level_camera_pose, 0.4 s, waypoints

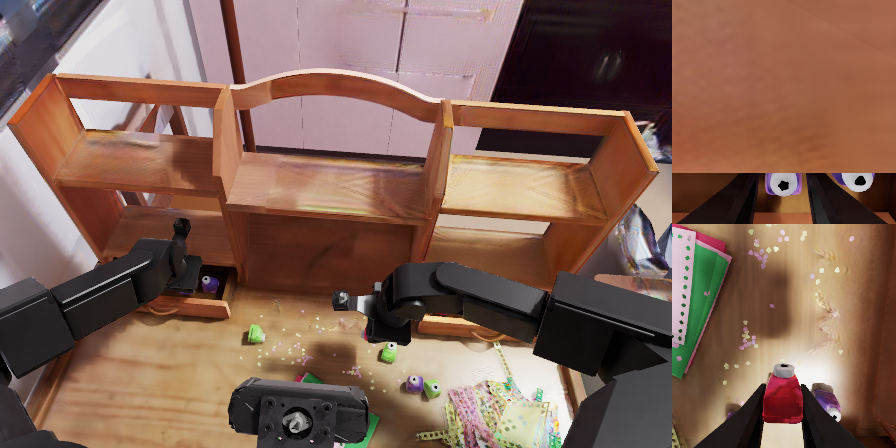R 86 774 367, -26 96 3, 8 -1 100, 26. L -294 829 499, 2 97 25, 100 0 -8, 34. Camera 859, 2 78 62, 100 -2 0
R521694342474596503508499600026 L426707375502597525600500492034

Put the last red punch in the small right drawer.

R534694341475596509536500593015 L430695370504596527599500484047
